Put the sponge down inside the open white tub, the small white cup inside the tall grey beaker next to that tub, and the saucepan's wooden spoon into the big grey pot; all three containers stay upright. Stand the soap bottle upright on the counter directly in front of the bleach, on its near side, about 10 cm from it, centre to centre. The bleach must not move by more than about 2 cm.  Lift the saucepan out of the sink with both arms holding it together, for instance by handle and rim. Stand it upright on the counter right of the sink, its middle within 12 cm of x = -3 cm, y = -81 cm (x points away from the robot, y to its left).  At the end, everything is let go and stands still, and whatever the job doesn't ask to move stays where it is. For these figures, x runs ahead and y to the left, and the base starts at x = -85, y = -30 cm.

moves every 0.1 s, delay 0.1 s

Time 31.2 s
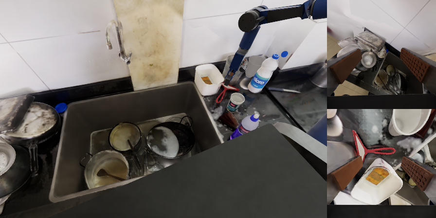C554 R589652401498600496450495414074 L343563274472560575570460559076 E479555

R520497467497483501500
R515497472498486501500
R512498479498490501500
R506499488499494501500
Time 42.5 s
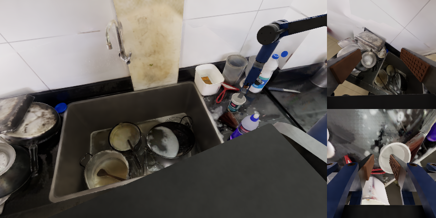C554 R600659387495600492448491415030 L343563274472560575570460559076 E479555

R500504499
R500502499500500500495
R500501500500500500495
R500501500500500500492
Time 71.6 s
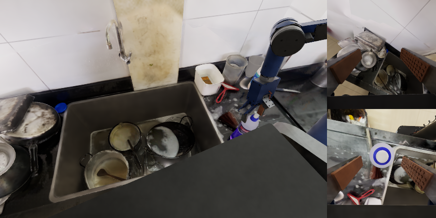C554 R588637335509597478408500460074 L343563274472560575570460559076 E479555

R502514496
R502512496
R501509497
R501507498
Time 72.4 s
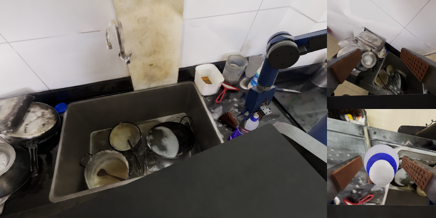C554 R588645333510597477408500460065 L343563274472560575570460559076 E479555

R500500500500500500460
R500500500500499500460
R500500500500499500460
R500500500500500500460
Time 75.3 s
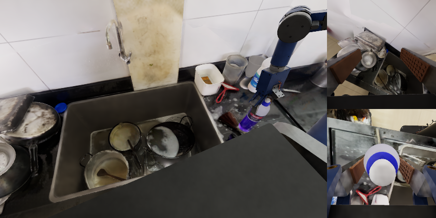C554 R598632344510597478408500461055 L343563274472560575570460559076 E479555

R510500510500501500490
R510500510
R509501510
R509501509
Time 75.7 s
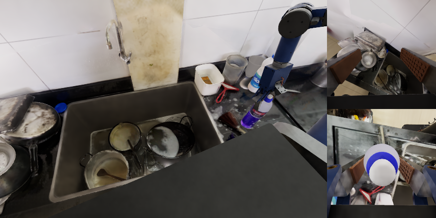C554 R602632349510597478408501462055 L343563274472560575570460559076 E479555

R509500509500501500490
R509500510
R509501509
R510502509
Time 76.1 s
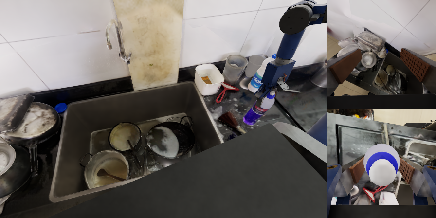C554 R606632353510597478407501462055 L343563274472560575570460559076 E479555

R510502510
R509501510500501500490
R509501510
R510502509
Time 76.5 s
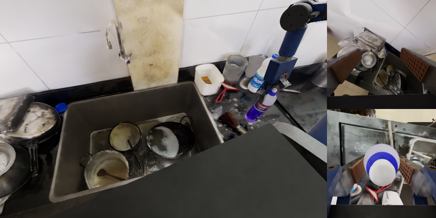C554 R610633357509597478407501463055 L343563274472560575570460559076 E479555

R510502509
R509501509
R509501510500501500490
R509502510
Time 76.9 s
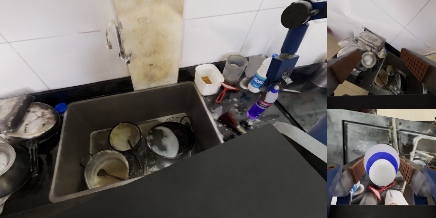C554 R614633361509597478407500464055 L343563274472560575570460559076 E479555

R510502510
R510501510
R509501510500501500490
R509502509
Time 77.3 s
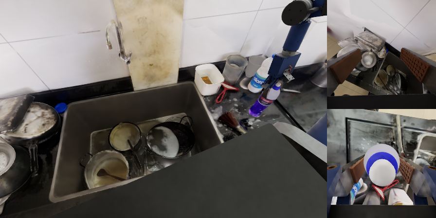C554 R618634366509597478406500465055 L343563274472560575570460559076 E479555

R509502509
R509502509
R509502509
R510502510500501500490
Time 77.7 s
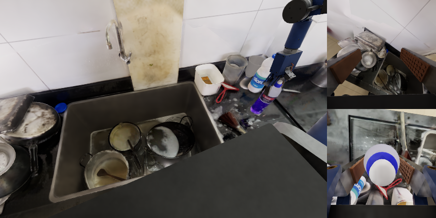C554 R622635370509597477406500465055 L343563274472560575570460559076 E479555

R510502510
R510502510
R509502510
R509502510499501500490
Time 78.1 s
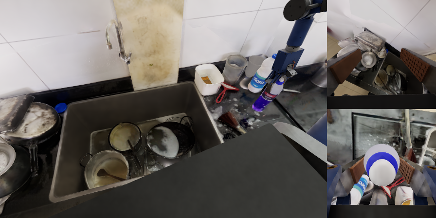C554 R626635375509597478406500466055 L343563274472560575570460559076 E479555

R509502509
R509502509
R510502510
R510502510
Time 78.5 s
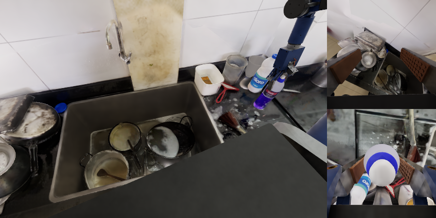C554 R630636379508597477406500466055 L343563274472560575570460559076 E479555

R509502510500501500490
R509502510
R509502510
R509502510
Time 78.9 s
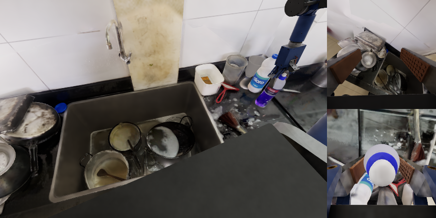C554 R633637383508597477406500467055 L343563274472560575570460559076 E479555

R509502509500501500490
R509502509
R509503509
R509504509
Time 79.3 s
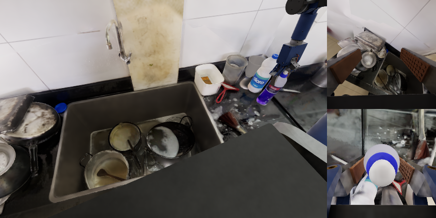C554 R638637388508597477405500468055 L343563274472560575570460559076 E479555

R508503509
R507503508
R506503507
R506502506
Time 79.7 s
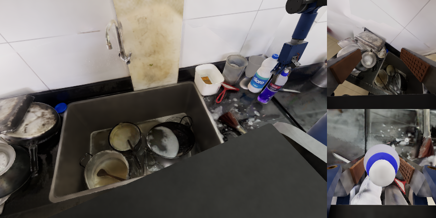C554 R641639391508597477405500468055 L343563274472560575570460559076 E479555

R505502505
R505503505
R504504504
R503504503
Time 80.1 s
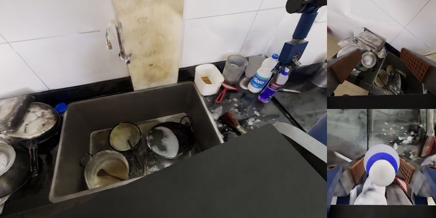C554 R643640394508597477405500468055 L343563274472560575570460559076 E479555

R503503503
R503503503
R502503503
R502503502
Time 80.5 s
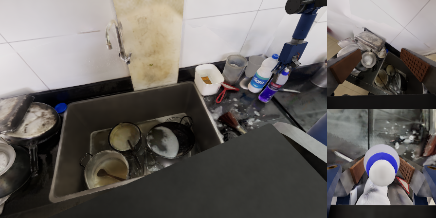C554 R644641395508597477405500468055 L343563274472560575570460559076 E479555

R502502502
R501502501
R500502500
R501503501
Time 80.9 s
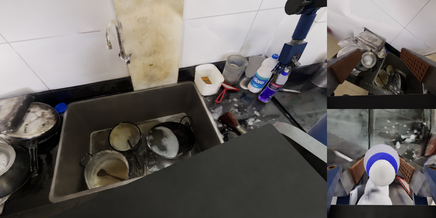C554 R644642395508597477405500468055 L343563274472560575570460559076 E479555

R501503501
R501502500
R500502500
R500503501
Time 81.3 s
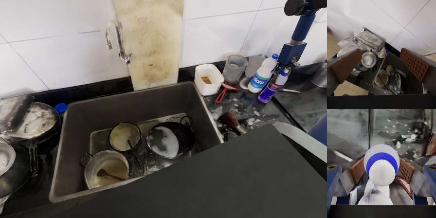C554 R645643396508597477405500468055 L343563274472560575570460559076 E479555

R501503501
R501502500
R500502500
R500502500
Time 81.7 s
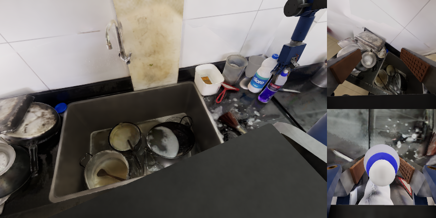C554 R645644396508597477405500468055 L343563274472560575570460559076 E479555

R500503500
R500503500
hold
hold
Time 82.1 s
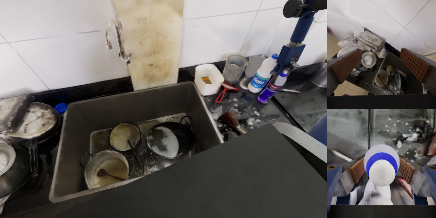C554 R645645396508597476405500468055 L343563274472560575570460559076 E479555

hold
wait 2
R500500500500500500521
R500500500500500500521
R500500500500500500519
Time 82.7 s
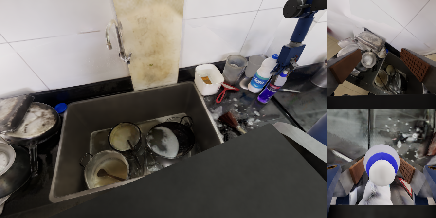C554 R645645396508597476405500468070 L343563274472560575570460559076 E479555

R500500500500500500506
hold
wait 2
R500494500
R500488500
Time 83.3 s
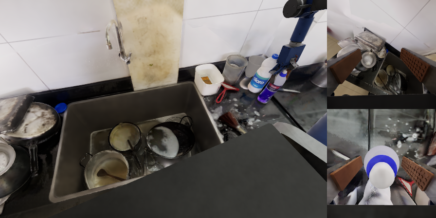C554 R645644395508597476405500468075 L343563274472560575570460559076 E479555

R500486500
R500486500
R500492501
R500492501
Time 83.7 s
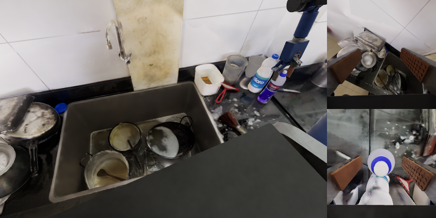C554 R645639396507597476405499468075 L343563274472560575570460559076 E479555

R500488500
R500486501
R500486501
R500492501
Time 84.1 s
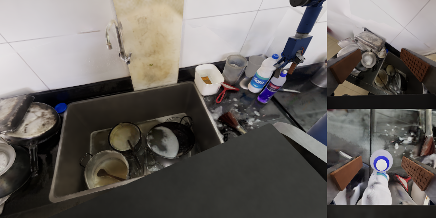C554 R645633395508597476405499468075 L343563274472560575570460559076 E479555

R499492500
R498488499
R498487500
R499487499
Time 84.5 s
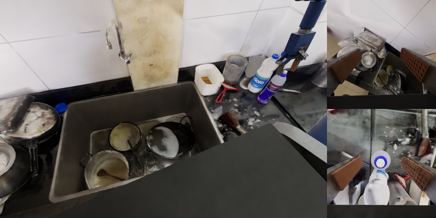C554 R644629395508597476405499468075 L343563274472560575570460559076 E479555

R499486499
R498486500
R498486500
R499489500
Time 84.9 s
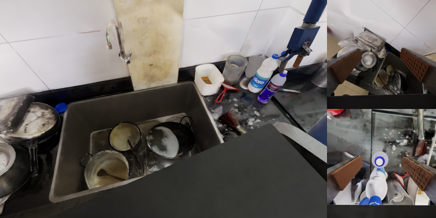C554 R644623395508597476405499468075 L343563274472560575570460559076 E479555

R496491498501500500460
R492491496500500500460
R491490495500500500469
R491490496500500500488
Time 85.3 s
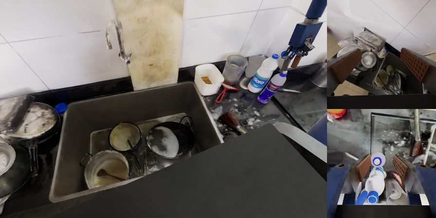C554 R641619393508597476405500468031 L343563274472560575570460559076 E479555

R494494498
R498498500
hold
hold
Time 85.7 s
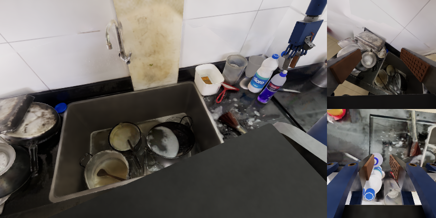C554 R640617393508597476405500468032 L343563274472560575570460559076 E479555

hold
R495503502
R483508509502499499500
R464515518504497497500
R445521524505495496500
R426526526506493497500
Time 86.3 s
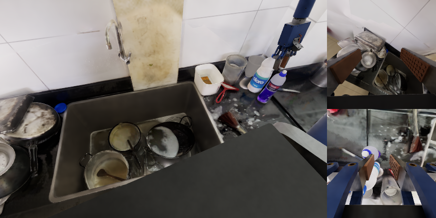C554 R626623399512598482406505466032 L343563274472560575570460559076 E479555

R409528524508491498500
R396527518509490499500
R383525508510489502500
R375523495510489505500
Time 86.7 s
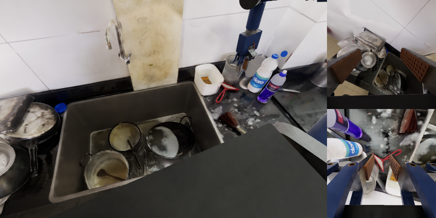C554 R589633406515599495410511457032 L343563273472560575570460559076 E479555

R374518480509489507500
R380513467508489509500
R391510457506490510500
R404506451504491510500
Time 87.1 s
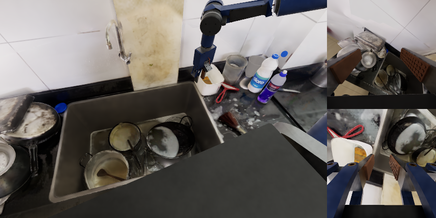C554 R532641393500599511417506445032 L343563273472560575570460559076 E479555

R423503452502492509500
R446501461501494507500
R468500475500496504500
R489500490
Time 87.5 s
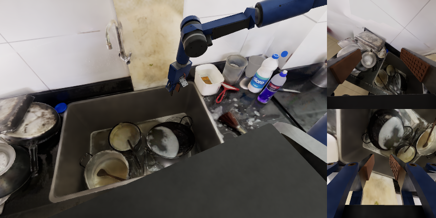C554 R508642375489599512422498437032 L343563273472560575570460559076 E479555

R498501498
hold
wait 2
R497502502
R488510504499502501500
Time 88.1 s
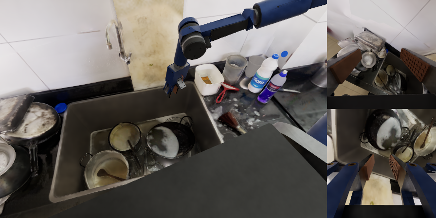C554 R507642376489599512422498438032 L343563274472560575570460559076 E479555

R476521507498503502500
R466532508497504503500
R459540507497506503500
R457546505497507503500
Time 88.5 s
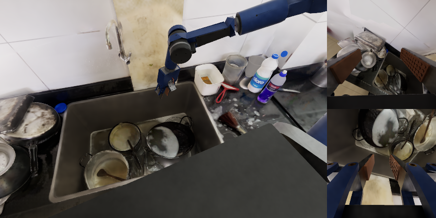C554 R493653380485598510418493444032 L343563274472560575570460559076 E479555

R454552499496506503500
R457553494496507503500
R461550489497506503500
R467546489497506503500
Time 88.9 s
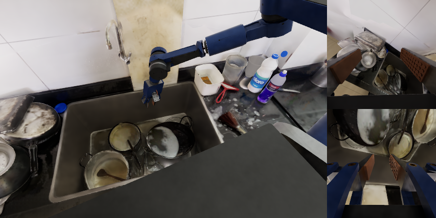C554 R477672380481598507413487452032 L343563273472560575570460559076 E479555

R473539485497505502500
R481531487498504501500
R489518490
R496507495
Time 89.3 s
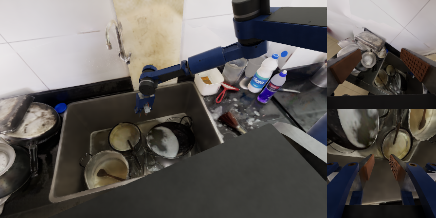C554 R466688374479598505411483459032 L343563273472560575570460559076 E479555

R499502499
hold
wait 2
L499500499
L496499499500499500500
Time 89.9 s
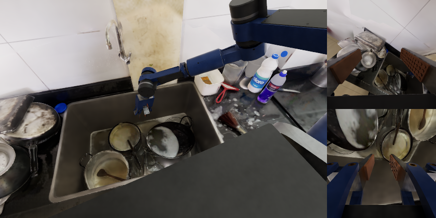C554 R466688374479598505410483459032 L343563273471560574570460559076 E479555

L491496499499498501500
L485495497498496501500
L481493496498495502500
L478491495498494503500
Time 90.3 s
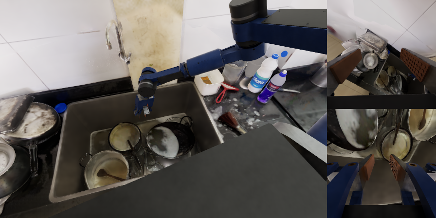C554 R466688374479598505410483459032 L338560272467561572568462563076 E479555

L474488495497494503500
L471485496497493503500
L470482497497492504500
L470479498496493505500
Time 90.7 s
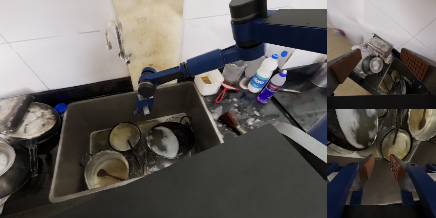C554 R466688374479598505410483459032 L326554271457562566562468571076 E479555

L468476500496492506500
L469473504496492506500
L471470509496493507500
L473468514496493508500
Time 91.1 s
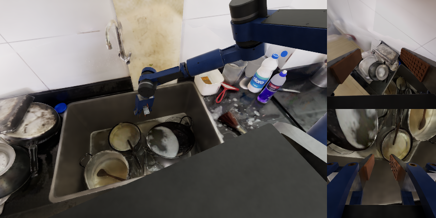C554 R466688374479598505410483459032 L312542272445561557556477580076 E479555

L477467520495494508500
L482469526495495508500
L485470535495496509500
L490473543495497509500
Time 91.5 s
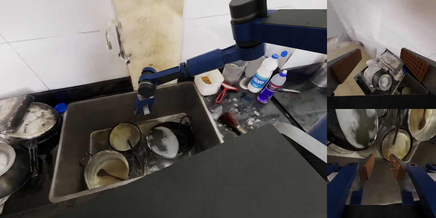C554 R466688374479598505411483459032 L303529284433557548551488585076 E479555

L496479550495498509500
L502486558495499509500
L508495565495500508500
L515505571495502507500
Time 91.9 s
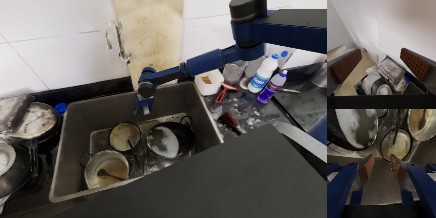C554 R466688374479598505411483459032 L303522308426551543550499587076 E479555

L522517575494504507500
L527530576494504506500
L533543577494505505500
L540556575493507503500
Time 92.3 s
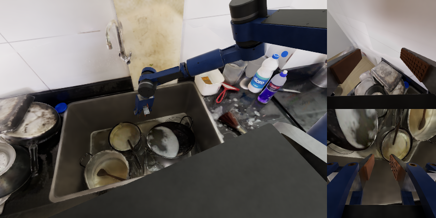C554 R466688374479598505410483459032 L313534341425549544555509583076 E479555

L546568569494507502500
L552580564494507501500
L557590555493508499500
L561598545493508498500
